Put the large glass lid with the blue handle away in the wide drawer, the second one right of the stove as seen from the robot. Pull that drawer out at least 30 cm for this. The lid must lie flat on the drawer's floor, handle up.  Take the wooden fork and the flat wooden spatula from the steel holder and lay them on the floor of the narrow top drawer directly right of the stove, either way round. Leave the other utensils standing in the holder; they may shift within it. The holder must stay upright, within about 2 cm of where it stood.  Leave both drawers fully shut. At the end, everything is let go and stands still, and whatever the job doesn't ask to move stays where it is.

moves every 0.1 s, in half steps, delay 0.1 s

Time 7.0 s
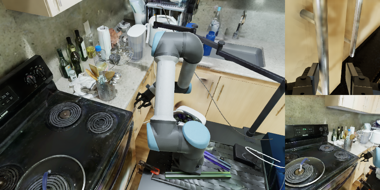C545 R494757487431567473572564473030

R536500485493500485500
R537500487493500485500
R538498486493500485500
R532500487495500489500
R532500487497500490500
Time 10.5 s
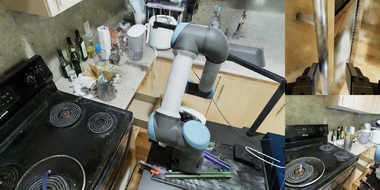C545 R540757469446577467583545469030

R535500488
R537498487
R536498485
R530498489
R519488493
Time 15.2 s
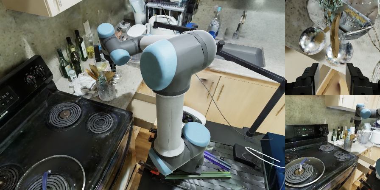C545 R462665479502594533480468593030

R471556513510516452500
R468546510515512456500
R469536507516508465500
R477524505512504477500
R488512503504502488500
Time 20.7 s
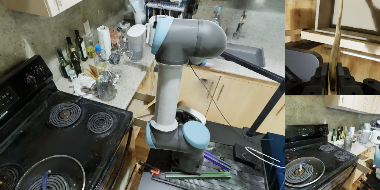C545 R540709469484592464523539589008

R536566474493528527492
R520540483496516516492
R506520491496508509492
R501506497
R498504497
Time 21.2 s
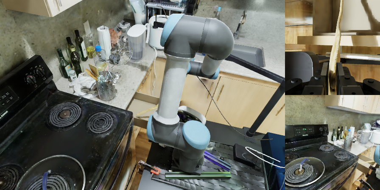C545 R546720465464586464530547583008

R499504498
R499504498
R499504498
hold
R487512506500500504492
R451536527501502513492
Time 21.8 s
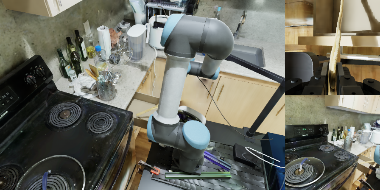C545 R546720465464586464530548583008

R402572555505504527492
R353604573506508541492
R318626571505510551492
R301634558503510555492
R302632536500510554493
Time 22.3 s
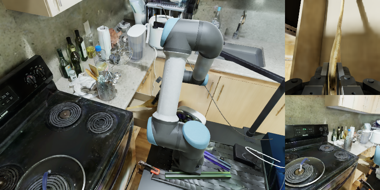C545 R519739477440574469521552583008

R324618515499510548493
R359594499497508537493
R409560492498506524493
R456528494497502511493
R489508497
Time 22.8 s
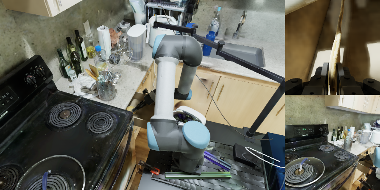C545 R487761480419552473510557582008

hold
hold
hold
R506492499500500500529
R514484501500500500529
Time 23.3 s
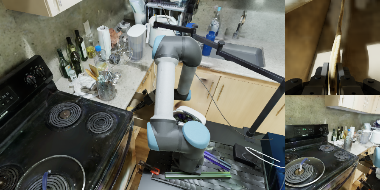C545 R487761480419551473509558581008

R523476503500500500529
R524474504502500499517
R526472505502500499505
R524474504
R525474506
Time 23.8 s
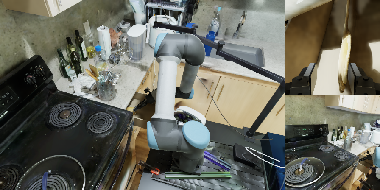C545 R491757480419551473509558581036

R524474504
R526472505
R526472505
R526472505
R524474504
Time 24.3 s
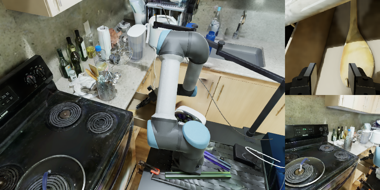C545 R496752481419551473509558581036

R515482502
R507490503
R502496503
R502496503
R502496503
R502496503
R501496502
R503498501
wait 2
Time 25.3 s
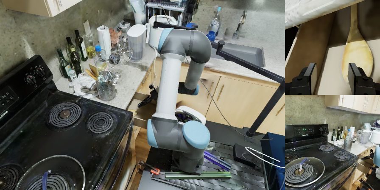C545 R498749481419552473509557581036

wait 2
R497494499
R491478501506498494500
R480454503511498487500
R469428503519498477500
R460404499523500472500
R451384492531502470500
R443362488536506471500
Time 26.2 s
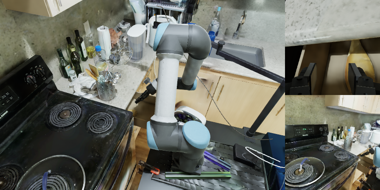C545 R493736482427565480516545588036

R437346477542510472500
R435330467547516476500
R435320451551520483500
R438314437554524493500
R443312422553526503500
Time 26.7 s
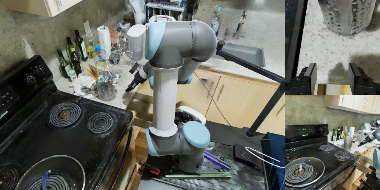C545 R480699475441579513532509594036

R452318410551526511500
R462326399546524519500
R473344397542522523500
R484364400537518527500
R493392411530514526500
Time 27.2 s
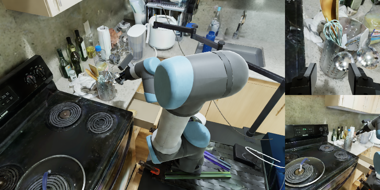C545 R471660455439560552551479583036

R496420428520508521500
R498454454511504514500
R498480478506502506500
R500498493
hold
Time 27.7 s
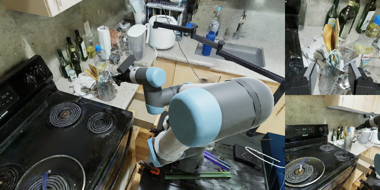C545 R471646443436545563559475577036

hold
R497504499
R497504499
hold
hold
hold
